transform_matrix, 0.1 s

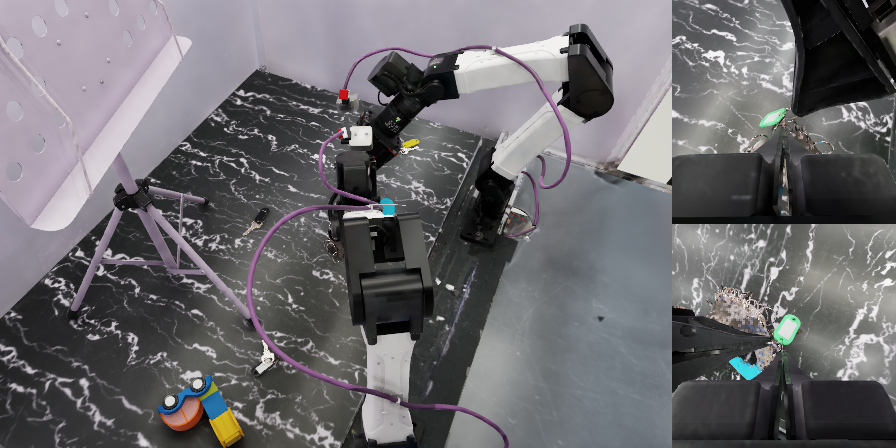R 263 -205 117, 49 42 -77, 32 -90 -29, 2. L 264 -173 106, 31 -89 -34, -92 -37 12, 2. Camera -4 472 844, 28 -55 -79, -89 -45 0
right matrix: 0.813 0.317 0.488 0.263 0.103 -0.903 0.416 -0.205 0.573 -0.289 -0.767 0.117; gripper: 0.002
left matrix: 0.231 -0.923 0.308 0.264 -0.281 -0.366 -0.887 -0.173 0.931 0.119 -0.344 0.106; gripper: 0.002

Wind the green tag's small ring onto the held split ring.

right matrix: 0.841 0.296 0.452 0.265 0.136 -0.926 0.352 -0.208 0.523 -0.235 -0.819 0.115; gripper: 0.000
left matrix: 0.143 -0.926 0.350 0.266 -0.329 -0.378 -0.865 -0.168 0.933 0.008 -0.359 0.105; gripper: 0.000
